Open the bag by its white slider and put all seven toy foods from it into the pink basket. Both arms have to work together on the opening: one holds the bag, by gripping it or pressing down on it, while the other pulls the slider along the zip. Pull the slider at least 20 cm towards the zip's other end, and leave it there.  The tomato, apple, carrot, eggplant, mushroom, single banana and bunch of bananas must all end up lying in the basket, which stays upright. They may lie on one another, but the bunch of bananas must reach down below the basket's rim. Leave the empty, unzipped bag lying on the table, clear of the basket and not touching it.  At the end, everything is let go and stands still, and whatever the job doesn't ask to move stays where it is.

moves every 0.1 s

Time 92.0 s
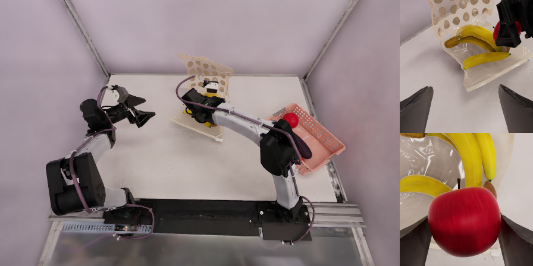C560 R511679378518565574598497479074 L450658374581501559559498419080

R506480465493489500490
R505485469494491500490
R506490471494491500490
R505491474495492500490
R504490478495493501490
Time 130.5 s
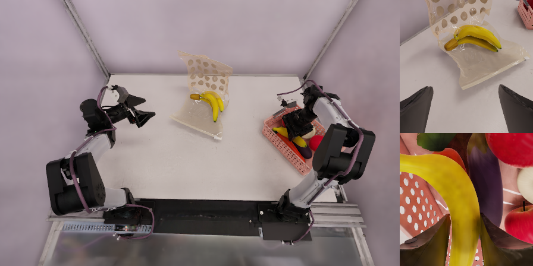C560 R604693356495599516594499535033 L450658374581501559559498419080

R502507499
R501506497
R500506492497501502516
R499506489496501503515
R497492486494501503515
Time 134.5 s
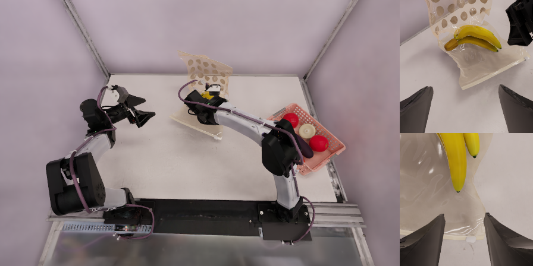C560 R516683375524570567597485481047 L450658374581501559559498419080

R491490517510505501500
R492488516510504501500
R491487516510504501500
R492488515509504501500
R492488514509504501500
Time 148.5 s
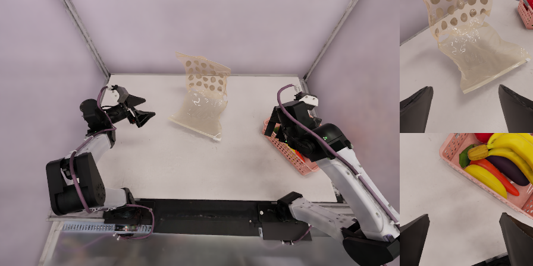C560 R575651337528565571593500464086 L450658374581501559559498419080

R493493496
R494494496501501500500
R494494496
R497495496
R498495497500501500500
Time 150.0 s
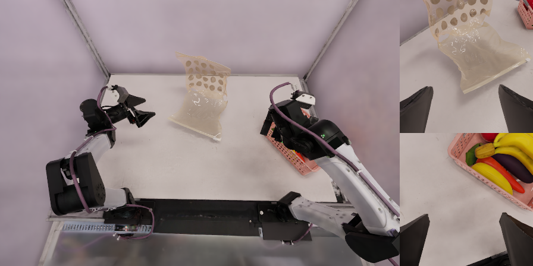C560 R571648337527565571593501464086 L450658374581501559559498419080

hold
hold
hold
hold
hold
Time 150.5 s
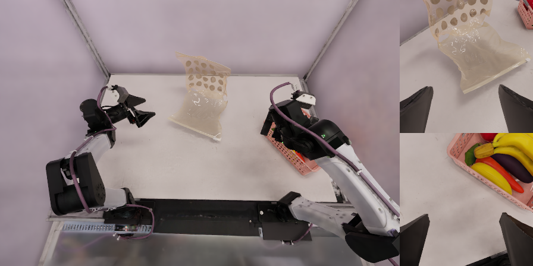C560 R571648337527565571593501463086 L450658374581501559559498419080

hold
hold
hold
hold
hold
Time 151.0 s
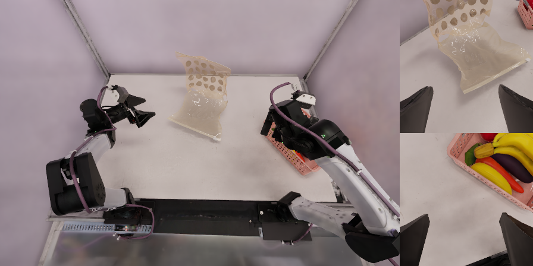C560 R571648337527565571593501463086 L450658374581501559559498419080

hold
hold
hold
hold
hold
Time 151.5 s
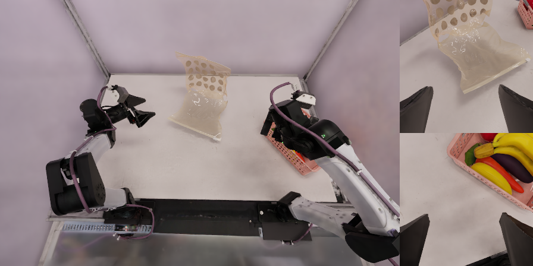C560 R571648337527565571593501463086 L450658374581501559559498419080

done
